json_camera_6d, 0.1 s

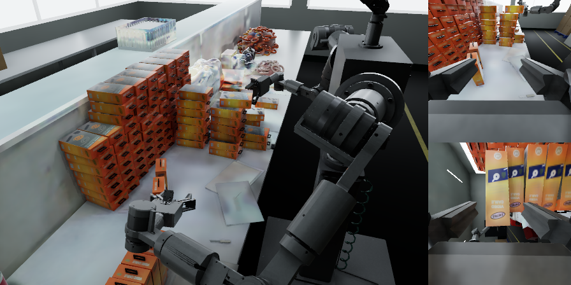R 171 -244 1647, -62 46 -63, 5 83 56, 74. L -122 178 1050, 15 -15 98, 99 9 -14, 72. Camera 942, 0 -86 -51
{"right": {"position": [0.171, -0.244, 1.647], "rotation": [-0.782, -0.315, 0.538, 0.051, 0.828, 0.558], "gripper": 0.074}, "left": {"position": [-0.122, 0.178, 1.050], "rotation": [0.065, -0.985, -0.160, 0.987, 0.087, -0.136], "gripper": 0.072}}

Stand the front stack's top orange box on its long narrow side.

{"right": {"position": [0.164, -0.242, 1.641], "rotation": [-0.792, -0.308, 0.527, 0.043, 0.833, 0.552], "gripper": 0.074}, "left": {"position": [-0.122, 0.178, 1.050], "rotation": [0.065, -0.985, -0.160, 0.987, 0.087, -0.135], "gripper": 0.074}}
